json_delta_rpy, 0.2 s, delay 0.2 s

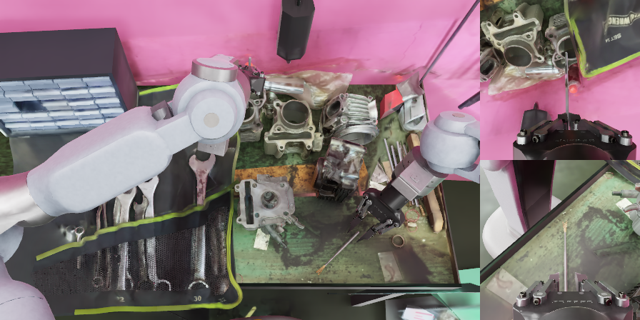R 297 -213 28, -30 39 -87, 79 61 0, 23. L 592 -7 240, 68 -25 -69, 35 94 -1, 4. Camera 114 51 918, 39 -3 -92, -9 -100 0

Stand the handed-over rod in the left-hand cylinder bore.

{"right": {"position": {"x": -1.6, "y": -1.2, "z": -9.7}, "grip": 0.24}, "left": {"position": {"x": 0.4, "y": -0.2, "z": -26.8}, "rotation": {"roll": 0.1, "pitch": 0.5, "yaw": 0.1}, "grip": 0.00}}
